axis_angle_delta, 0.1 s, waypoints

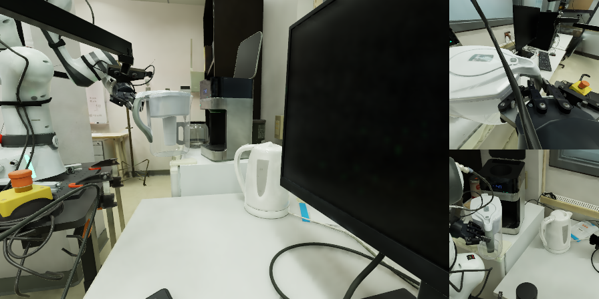R 315 3 231, 35 -83 -43, -91 -40 4, 27. Camera 364 -817 221, 34 92 -19, 94 -34 0

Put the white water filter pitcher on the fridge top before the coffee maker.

position: 3.9 4.7 0.9; rotation: 0.06 -0.19 0.98 12.4; gripper: 0.0
